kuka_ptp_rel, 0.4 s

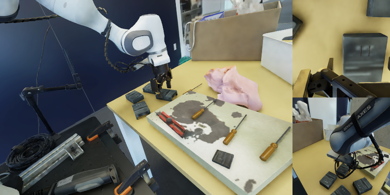R joints 42 54 -34 -95 40 137 61, 657 146 28, 0 -1 -100, 95 32 0, 87. Camera 294 -361 377, 39 78 -49, 81 -55 -22

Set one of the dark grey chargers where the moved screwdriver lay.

PTP_REL {A1 -0.20, A2 0.26, A3 0.24, A4 0.12, A5 0.03, A6 0.22, A7 -0.03}
GRIP(87.0)
